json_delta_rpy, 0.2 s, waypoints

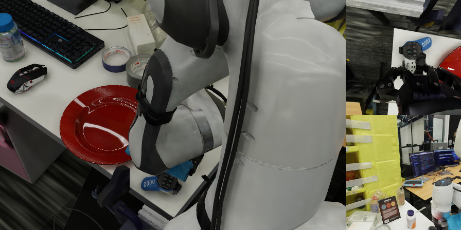R 225 275 17, 0 0 -100, -9 100 0, 58. Camera -229 -17 875, 53 35 -77, 56 -83 1

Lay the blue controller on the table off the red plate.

{"arm": {"position": {"x": -0.3, "y": -0.4, "z": 0.4}, "rotation": {"roll": 0.0, "pitch": 0.2, "yaw": 0.5}, "grip": 0.99}}
